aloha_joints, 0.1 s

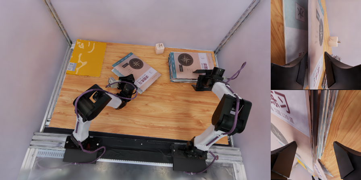R joints -15 108 66 -11 -11 74, 457 -365 69, 62 2 -79, -78 -6 -62, 84. L joints -40 119 49 46 -47 -91, 435 72 59, 94 16 -30, 33 -25 91, 34. Camera -42 17 921, 41 1 -91, 7 -100 2
[-0.694, 2.081, 0.856, 0.799, -0.814, -1.580, 0.41, -0.269, 1.887, 1.155, -0.190, -0.196, 1.300, 1.00]

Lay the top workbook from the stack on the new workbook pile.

[-0.688, 2.046, 0.881, 0.560, -0.814, -1.591, 0.52, -0.305, 1.801, 0.991, -0.274, -0.198, 1.242, 1.00]
